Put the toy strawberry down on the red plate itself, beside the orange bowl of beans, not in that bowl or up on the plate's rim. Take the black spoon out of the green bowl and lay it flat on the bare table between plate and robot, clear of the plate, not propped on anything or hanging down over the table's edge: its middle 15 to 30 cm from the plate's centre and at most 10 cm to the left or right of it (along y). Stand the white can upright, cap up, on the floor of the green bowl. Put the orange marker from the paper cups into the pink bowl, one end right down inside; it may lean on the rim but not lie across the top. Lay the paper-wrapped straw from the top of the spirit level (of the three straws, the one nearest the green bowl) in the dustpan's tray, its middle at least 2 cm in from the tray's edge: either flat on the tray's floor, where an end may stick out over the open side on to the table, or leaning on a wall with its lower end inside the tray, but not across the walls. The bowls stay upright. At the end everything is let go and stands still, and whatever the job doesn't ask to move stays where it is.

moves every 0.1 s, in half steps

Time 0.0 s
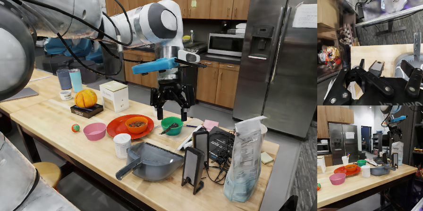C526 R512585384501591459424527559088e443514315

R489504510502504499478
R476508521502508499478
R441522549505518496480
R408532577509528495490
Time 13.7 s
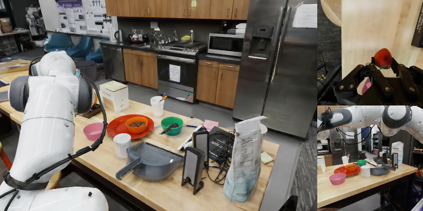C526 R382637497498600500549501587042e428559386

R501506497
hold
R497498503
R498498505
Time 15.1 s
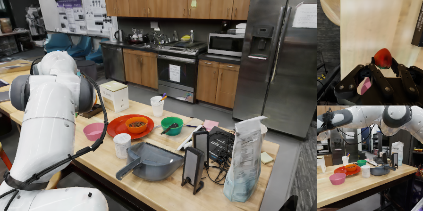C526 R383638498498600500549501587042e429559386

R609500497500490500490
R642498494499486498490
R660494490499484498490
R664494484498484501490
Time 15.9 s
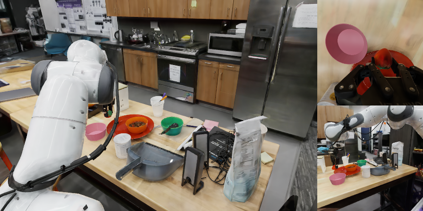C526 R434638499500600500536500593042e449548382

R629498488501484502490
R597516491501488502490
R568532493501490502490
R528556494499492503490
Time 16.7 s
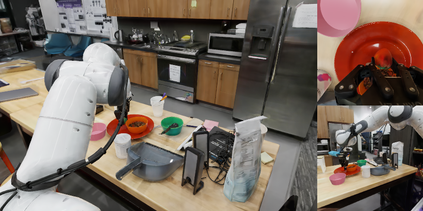C526 R451650496499600499529501596042e457549381

R491536512
R494524513
R496518512
R496514512501500497515
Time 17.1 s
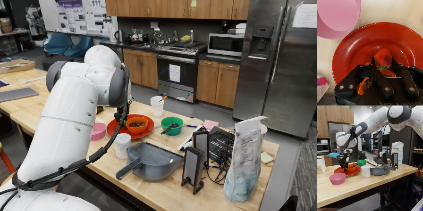C526 R450653496498600499529501596042e457550382

R496512512501500497515
R498510511501500497515
R498510511501500496509
R498508511
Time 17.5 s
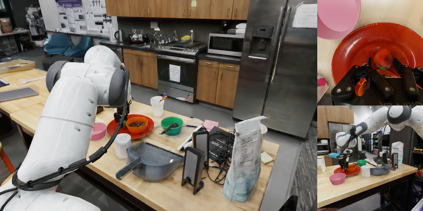C526 R450653496498600500529501596057e457550382

R498508511
R500506513
R502502512
R506500511
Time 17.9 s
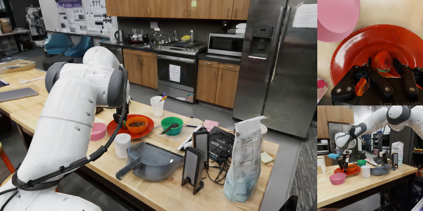C526 R449654497499600500529500596057e456551382

R505498507
R503498503
hold
hold
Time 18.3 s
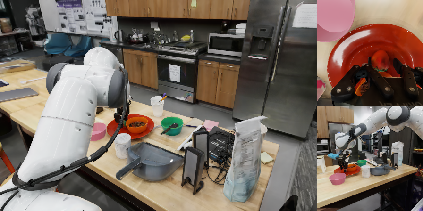C526 R450654498500600501529499596057e456551383

R499500496
R498500494
R501500496
R501500496
R501498496
hold
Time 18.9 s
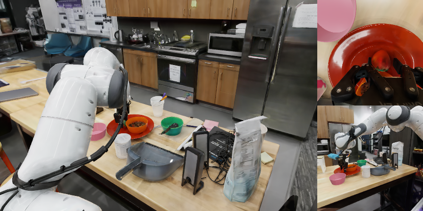C526 R450654497500600500529500596057e456552383

hold
hold
R499482498
R499464498
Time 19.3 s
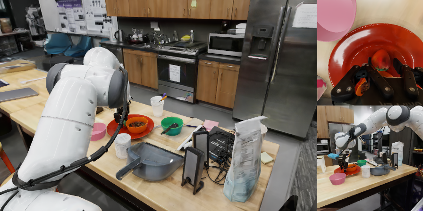C526 R450654498500600500529500596057e456551383

R502420499
R503380497502498499500
R525360500514488491500
R545356501526478484500
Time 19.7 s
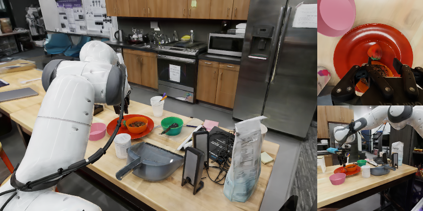C526 R452638500503600504528496596057e455547380

R578386500537466474463
R603420497547458464463
R617454490554452460466
R621472483555450457475
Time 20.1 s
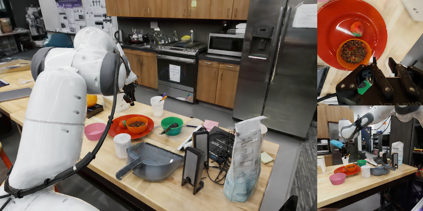C526 R465624506516595526511472595036e456538372

R619478477556448455485
R616476474556448455493
R608474475555448457500
R585480476546460469500
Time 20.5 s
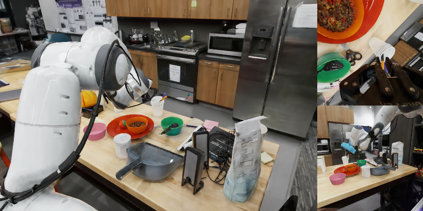C526 R487621509528576559476446581020e459533366

R555486476535468479500
R517486481521476488500e444508522
R522486501526472484500e373560579
R540486522536464477500
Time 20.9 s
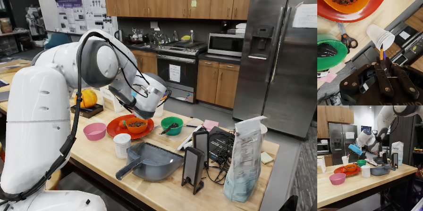C526 R498618507527561574459438567020e454536370

R554500545539464478500e446606604
R570504566541464473500e516608592
R565510568531474474500
R551516560522484484500
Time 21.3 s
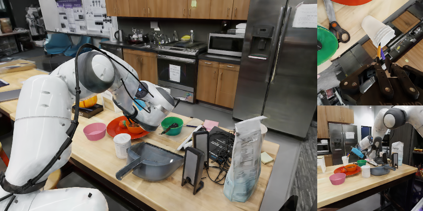C526 R504621514522548585444435552020e450547380

R531502540514490491500
R518486526511494496500
R509480514510496499500
R508480506511496500500
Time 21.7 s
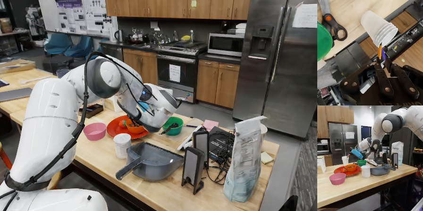C526 R506621519521546586441435549020e453552383

R509486501509498501500
R510490499507498502500
R509494497506498500500e518500496
R508496497
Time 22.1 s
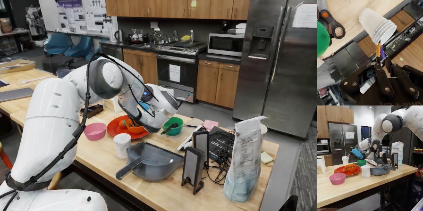C526 R507620519521544588441434547020e454552383

R503498497
R499500496
R495500498
R495500498
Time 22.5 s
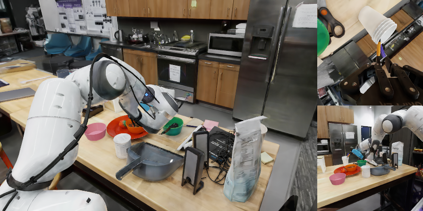C526 R508620519520542588441433545020e456552383

R496500495
R498500494
R500500494
R500500494
R499500496
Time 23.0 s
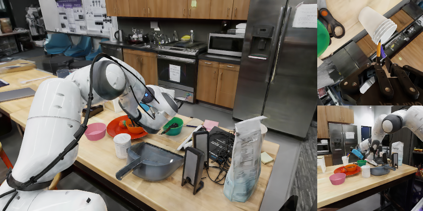C526 R508620519520542588441434545020e456552383

R499498496
R499496496
R499496496
R497498499
R497498499
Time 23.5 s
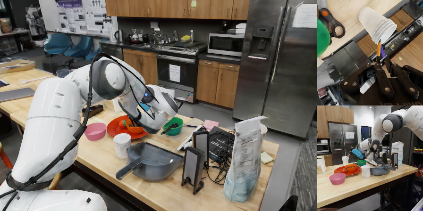C526 R508620519520542588441433545020e455552383

hold
hold
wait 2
R506508511
R510514522
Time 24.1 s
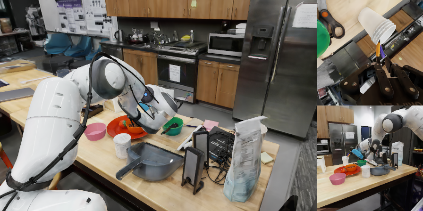C526 R507620518520543588441433546020e455552383

R512520534
R514526546
R517526553e541546519
R519526555e545550520
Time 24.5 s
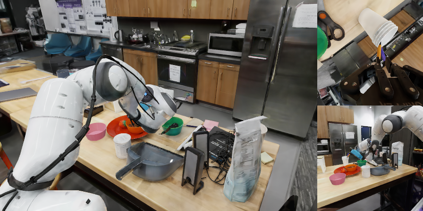C526 R507622521520544587441434547020e457553384

R522522551
R523518547
R520514539
R516512534
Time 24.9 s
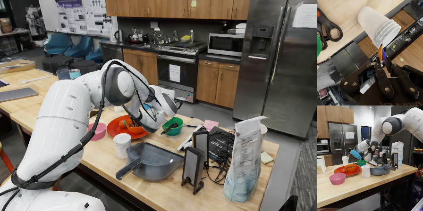C526 R508624525520544588441434547020e460556385

R514512529
R513510525
R514510523
R514508521
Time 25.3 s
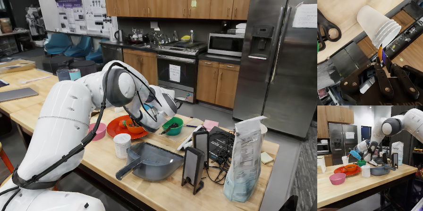C526 R508624526520544588441434547020e461557385

R514508521
R511506519
R506498517
R502494512
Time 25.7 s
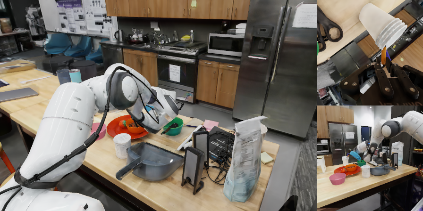C526 R510626527521543588441434546020e462560386

R498490507
R497492503
R496496499
R497500497
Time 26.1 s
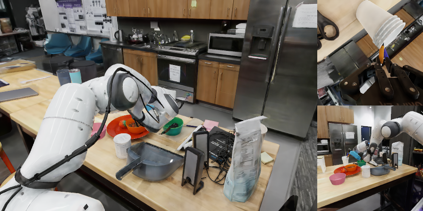C526 R510625529521542588441433545020e463561387

R498502494
R498502494
R499502496
R499502496
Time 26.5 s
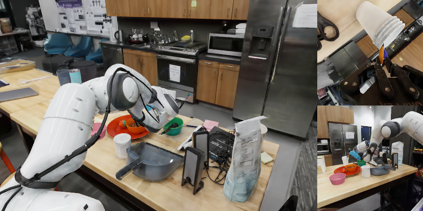C526 R510625529520542588441433545020e463561387

R501500496
R501500496
R501500496
R501500496
R501500496498500501481
R501500496498500501481
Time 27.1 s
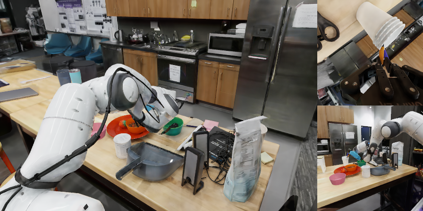C526 R510625529520542588441434546017e463561387

R501498496498502501483
R501496497500502500493
R499496498500500500493
R499496498500500500493
hold
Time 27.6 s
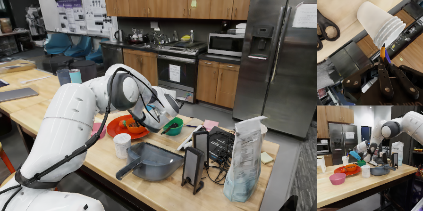C526 R510625528520543588441434546007e463561387

hold
hold
hold
R506492494
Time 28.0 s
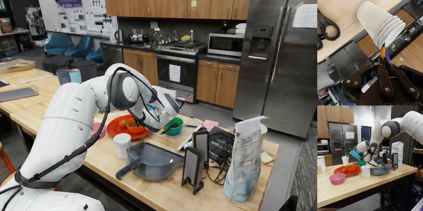C526 R510625528520543588441434546007e463560386

R516480490
R528464482
R538450476
R545434465
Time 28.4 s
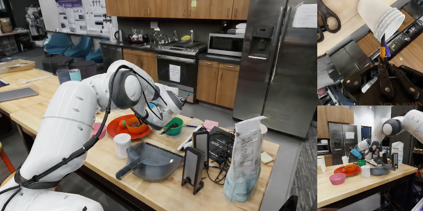C526 R513621527520543588440434546007e465558384

R547424458
R542416451e546432437
R536414447e545428429
R524430453
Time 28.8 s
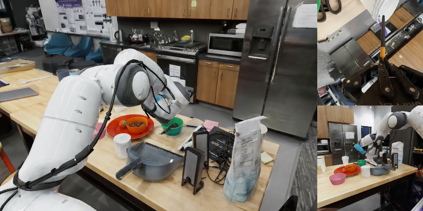C526 R521607520521542588441433545007e472549376

R516450460
R508478474
R503498484
R502508493
